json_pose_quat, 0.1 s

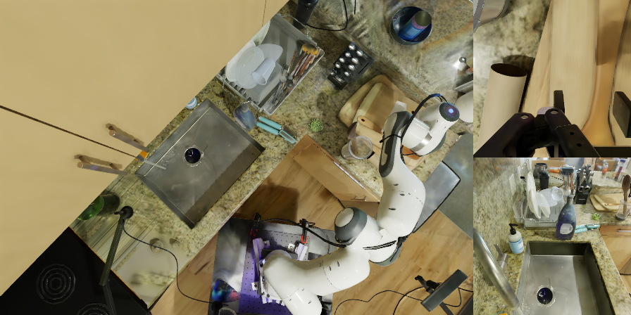R 643 -406 289, 0 0 -100, 91 -41 0, 47. Camera 299 228 1504, 13 2 -99, 12 -99 -1
{"arm": {"position": [0.643, -0.406, 0.289], "rotation": [0.002, -0.838, -0.545, -0.001], "gripper": 0.047}}

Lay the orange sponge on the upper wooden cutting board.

{"done": true}
